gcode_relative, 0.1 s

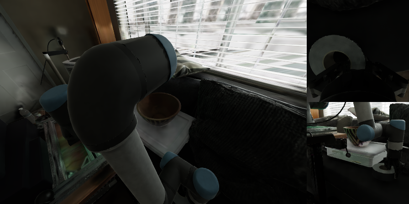R 223 -562 200, 0 1 -100, -26 -96 -1, 40. Camera 40 -546 905, 53 59 -61, 72 -70 -6

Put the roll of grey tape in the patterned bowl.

G91 G1 X1.8 Y2.8 Z10.1 A0.1 B0.0 C0.1 S0.1
